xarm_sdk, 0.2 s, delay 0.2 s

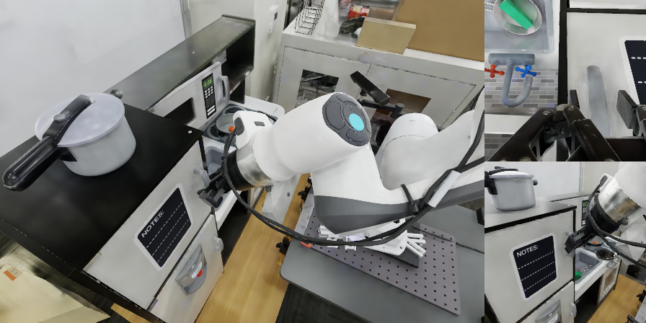R 389 290 253, 64 3 -77, -4 100 1, 44. Camera 181 531 691, 30 -59 -75, -89 -46 0
arm.set_servo_cartesian([388.7, 289.9, 253.2, 179.5, 39.5, -178.3])
arm.set_gripper_position(426)

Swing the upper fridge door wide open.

arm.set_servo_cartesian([388.1, 289.3, 252.8, 179.8, 39.6, -178.5])
arm.set_gripper_position(212)
